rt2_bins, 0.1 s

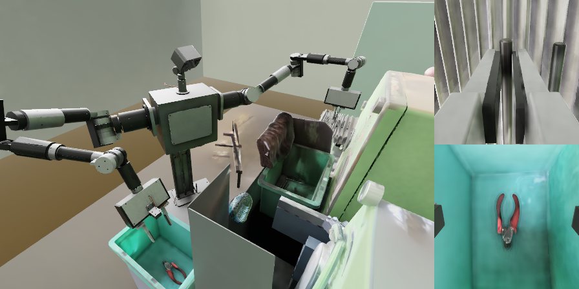R 569 -290 280, 43 21 -88, 43 -90 0, 69. L 402 768 381, 0 0 -100, 88 47 0, 5. Base. Head 24 39. Camera 1040 -320 930, -73 38 -56, 47 89 0

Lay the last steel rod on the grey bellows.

0 128 128 128 128 128 128 39 128 128 128 128 128 128 255 128 128 128 128 128
